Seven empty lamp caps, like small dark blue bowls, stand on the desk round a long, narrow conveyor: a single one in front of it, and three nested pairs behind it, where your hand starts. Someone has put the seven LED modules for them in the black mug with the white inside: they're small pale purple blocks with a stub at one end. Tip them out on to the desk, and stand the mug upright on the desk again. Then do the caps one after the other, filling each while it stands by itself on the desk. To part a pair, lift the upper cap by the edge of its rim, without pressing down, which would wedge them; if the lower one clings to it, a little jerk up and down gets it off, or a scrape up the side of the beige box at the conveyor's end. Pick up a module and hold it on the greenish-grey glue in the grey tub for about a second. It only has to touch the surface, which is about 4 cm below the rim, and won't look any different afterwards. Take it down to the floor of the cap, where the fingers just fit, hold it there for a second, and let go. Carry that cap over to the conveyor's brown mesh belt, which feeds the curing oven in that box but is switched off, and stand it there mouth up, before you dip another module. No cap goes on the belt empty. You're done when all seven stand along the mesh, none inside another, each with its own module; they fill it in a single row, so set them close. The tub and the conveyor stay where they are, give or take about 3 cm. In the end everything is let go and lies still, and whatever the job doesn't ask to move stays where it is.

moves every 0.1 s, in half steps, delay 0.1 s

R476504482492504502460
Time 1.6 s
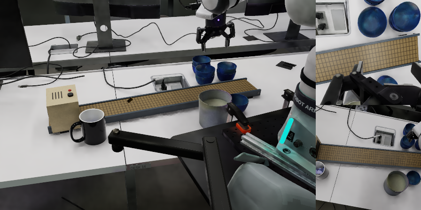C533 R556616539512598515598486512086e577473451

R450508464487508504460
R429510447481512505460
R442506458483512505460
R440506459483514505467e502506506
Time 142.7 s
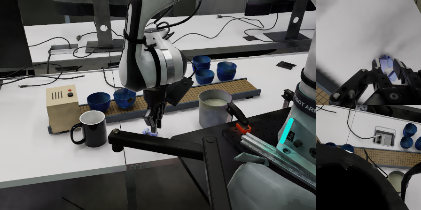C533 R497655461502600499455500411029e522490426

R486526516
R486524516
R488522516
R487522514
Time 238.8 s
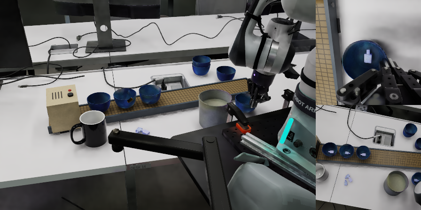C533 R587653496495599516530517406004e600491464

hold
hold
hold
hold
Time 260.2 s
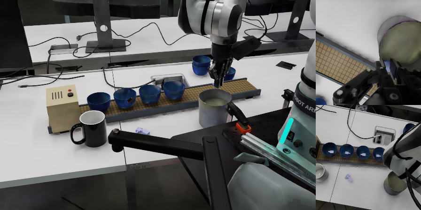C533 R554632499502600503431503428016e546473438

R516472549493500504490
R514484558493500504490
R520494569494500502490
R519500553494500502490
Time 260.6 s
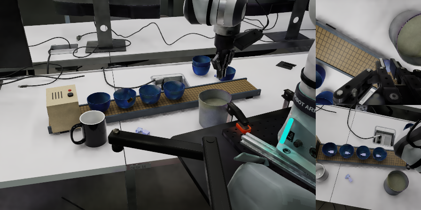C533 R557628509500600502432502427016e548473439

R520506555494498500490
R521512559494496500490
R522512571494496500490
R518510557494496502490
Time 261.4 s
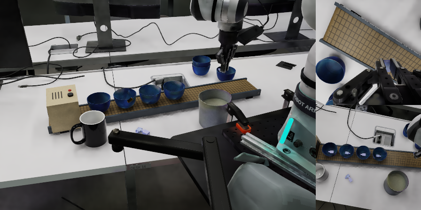C533 R565632529500600503433502425016e550483450

R516516562494496500490
R515518567494494500490
R515520577494494502490
R513516561494496502490
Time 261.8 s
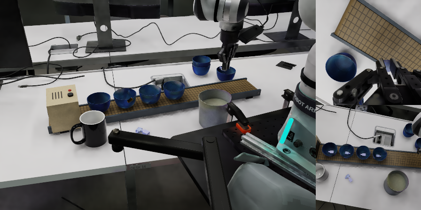C533 R568635539501600502435502424016e552490456

R516518564494496502490
R515520568494494502490
R515520577494494502490
R510516566496496501490
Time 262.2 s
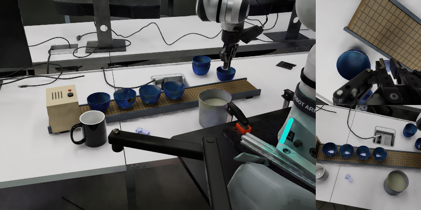C533 R572640551500600502437501423016e555499462

R511514559
R506512550496496499490
R502508545494496500490
R501504539494498500490
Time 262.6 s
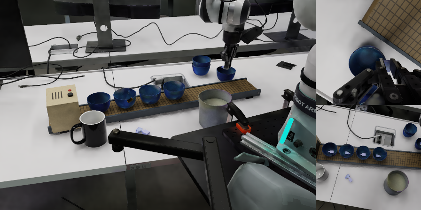C533 R575643559500600502438501422016e558506466

R502500535
R502498529
R501494525
R500494521496502499490
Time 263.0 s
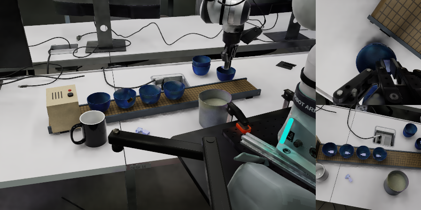C533 R576646564499600501440501420016e561513468

R499492519
R499492519
R497490513
R496486509
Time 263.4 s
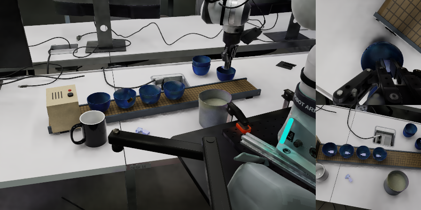C533 R577647567499600501440501420016e562516469

R495484504
R494482500
R494482500
R495482497
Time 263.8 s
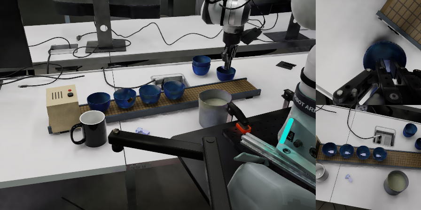C533 R577648568499600501440501420016e563517470

R496482499
R498486499
R499488496
R499492496
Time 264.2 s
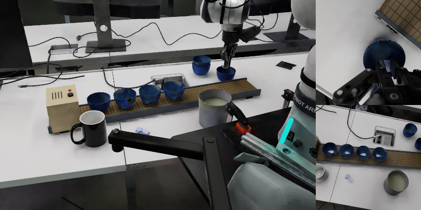C533 R577646569500600500439500421016e563517470

R498494494
R498496494
R498496494
R498498494
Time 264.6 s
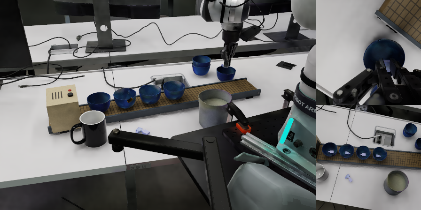C533 R577646569500600500439500421016e563517470

R500500494
R500500494
R502500493
R501500496
hold
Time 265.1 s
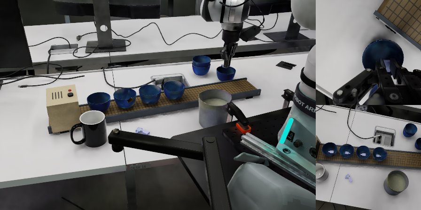C533 R576646568500600499439499421016e563516470

hold
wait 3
R507528502
R511548503
R514554504
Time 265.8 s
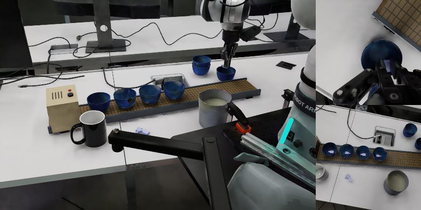C533 R576646567499600499439498421016e563516470

R513564509
R510564514
R505560519504496499490
R503554524504496499490
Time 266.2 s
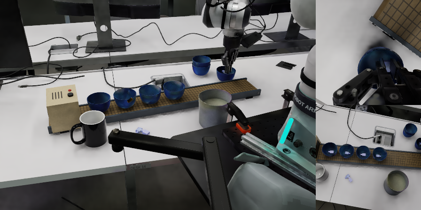C533 R578652565499600497438498422016e564519470

R501546527506496498490
R501542527506496498490
R503540524
R503540524
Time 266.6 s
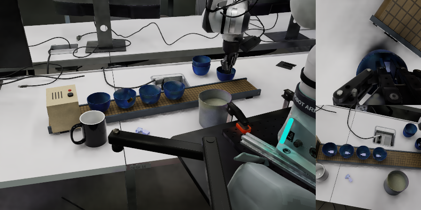C533 R577657565500600498439498421016e565523471

R503540524
R503536524
R505530524
R504524522
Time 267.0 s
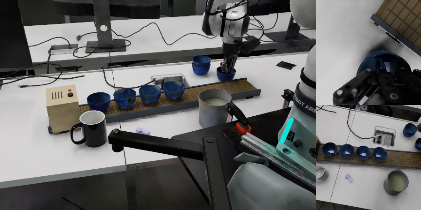C533 R578659565500600498439498421016e565525471

R502522522
R502520520
R502520520
R501518518
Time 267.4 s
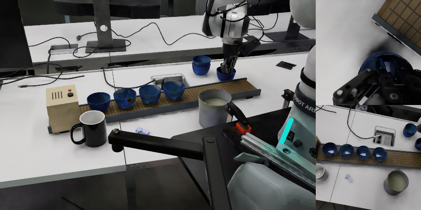C533 R578660566500600498439498421016e566526471

R499510519
R497508511
R498508507
R497508503
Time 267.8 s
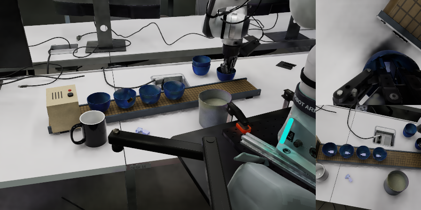C533 R578661568500600500439500420016e567529471

R498506501
R498506499
R497506497
R497506497
R497506497
R497506497
R497506497
R497506497
R497506497
R497504497
R497502497
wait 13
R497502497498500501514
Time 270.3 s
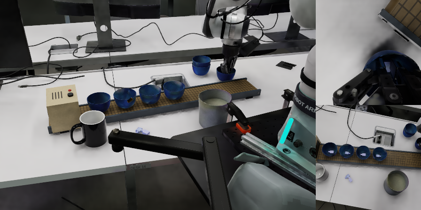C533 R578661568500600500440500420016e567529471

R497502497498500501509
R497502497500500500509
R501500498
R505500495
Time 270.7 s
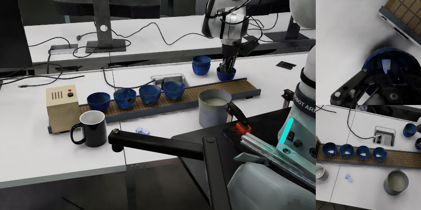C533 R577661569500600500440500420025e566529471

R505500496
R505500496
R505500496
R505500496
R505500496
R505500496
R505458496
R505416496
R502398493499502498500
R495386491501500498500
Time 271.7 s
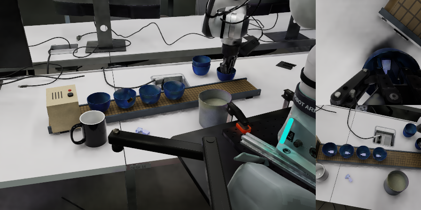C533 R578660569500600500440501420025e566528471

R481386478505500496500
R471394464509500493500
R469414457510500491500
R467428451508500492500
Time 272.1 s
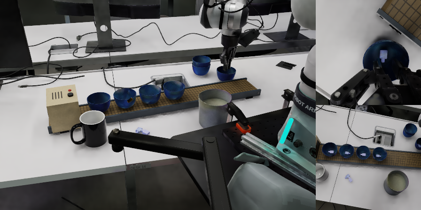C533 R576649569503600504440505420025e562518469

R472448452509500493500
R480462458507502496500
R488484466509502495500
R490498474509502495500
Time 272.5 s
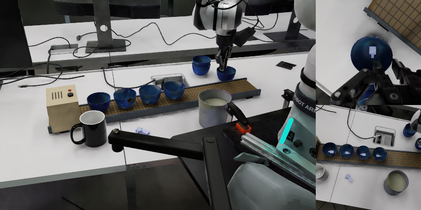C533 R571647563507599508440511420025e555512466

R493496481508502498500
R493498491506500498500
R494500502506500500500
R498502507506500500500
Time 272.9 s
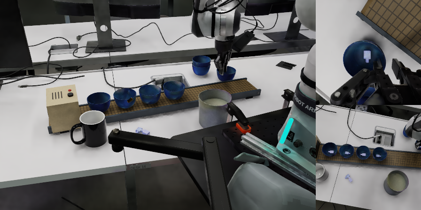C533 R571650560510599510441514421025e553512465

R496502509506502500500
R494502510507502502500
R493500512505502503500
R492500515505500503500
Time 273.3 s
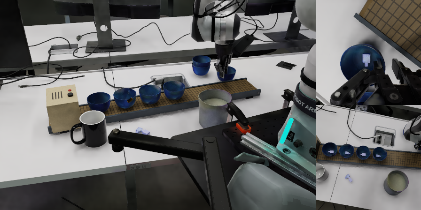C533 R572654559512599511441516421025e552514465

R492498517505500503500
R491494521505500505500
R490488522505500505500
R490484522505502505500
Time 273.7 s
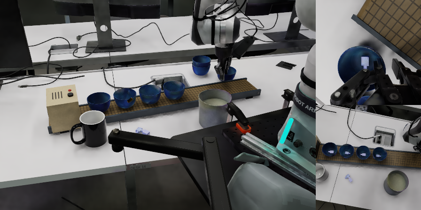C533 R572656558512599511441516421025e552516465

R490482522505502505500
R490482522505502505500
R490482522505500505500
R490484517
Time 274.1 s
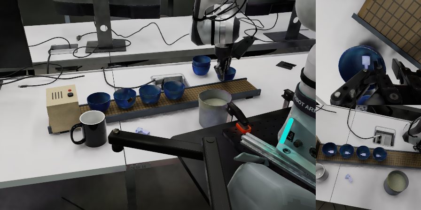C533 R572656559512598512441517421025e552516465

R493488510
R497492505
R500494500
R499496498
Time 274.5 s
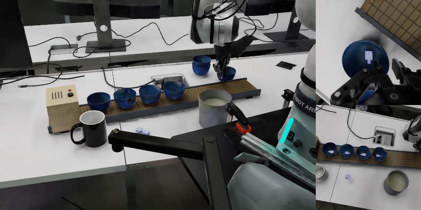C533 R571654561511598514440518422025e552516465

R499496496
R499496496
R499496496
R499496496
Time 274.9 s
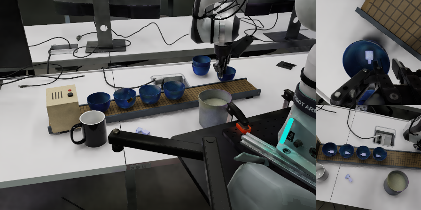C533 R571654562511598514440518422025e553516466

R501498496
R500498494
R502500493
R502500493
R502500493498502501475
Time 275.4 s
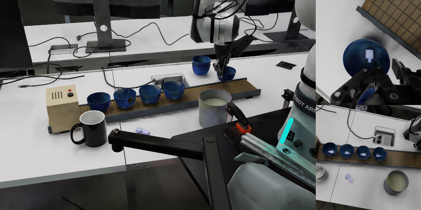C533 R570654562510598514441517421025e553516466

R501498496498502501475
R499498496500500500477
R499498498500500500488
R499500498500500500495
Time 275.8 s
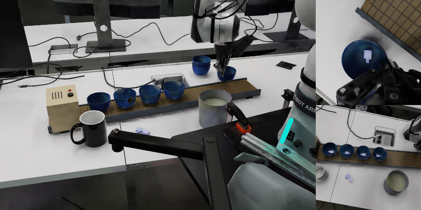C533 R571654561510598514440517422004e553515466

hold
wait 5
R498480499500494500496
R496460495500486500496
R488444480500478500496
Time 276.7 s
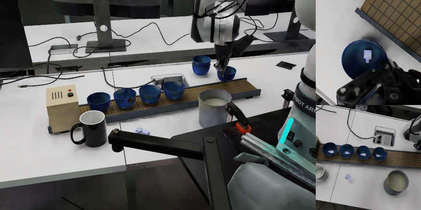C533 R571653561510599514442517421004e553514465

R481436468500472500496
R468438445499464498496
R461444428499458498496
R466458431499466496496
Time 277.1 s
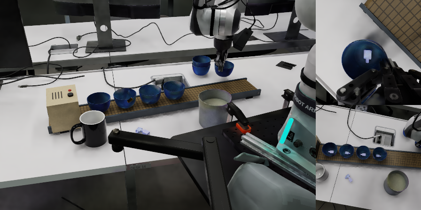C533 R568646559507599515451517414004e553507464

R466466424499464496496
R465470421499462496496
R469476428501464496496
R466478424501464496496
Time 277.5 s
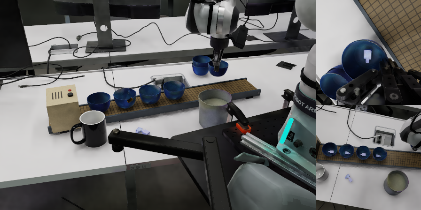C533 R560641548504599516470517406004e553496459

R465480421501460498496
R470482432499466498496
R469486428499464498496
R469490428499462498496
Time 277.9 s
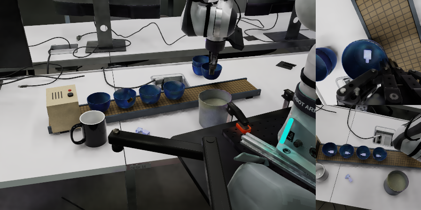C533 R553640537501599517489517402004e554489456

R474492437501466498496
R473500435501464498496
R474504439501466498496
R475506443500468500496
